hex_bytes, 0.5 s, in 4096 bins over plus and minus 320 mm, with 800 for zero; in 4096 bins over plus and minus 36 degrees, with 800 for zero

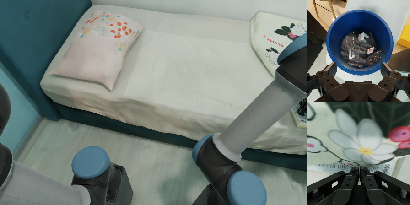R 757 830 575, 0 100 0, 7 0 -100, 1. L -893 422 98, -41 91 -9, -20 0 98, 85. Camera 864, 0 80 60, 100 0 0

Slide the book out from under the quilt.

76B7C7808800800800FFF800800800800800800001
